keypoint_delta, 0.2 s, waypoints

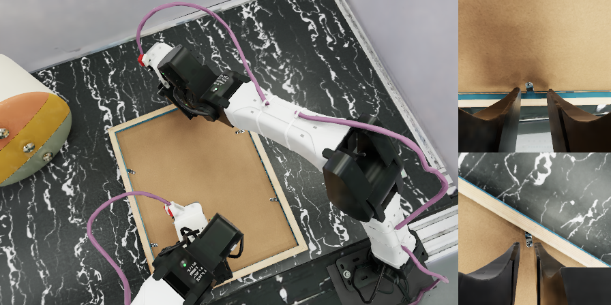R -107 685 333, -49 76 43, 61 -6 79, 16. L -35 714 -44, 5 99 12, 93 -9 37, 28. Camera 757, 0 96 29, 100 0 0

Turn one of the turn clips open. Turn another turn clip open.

R498525504506505498500505492 L499512496491502492499499496
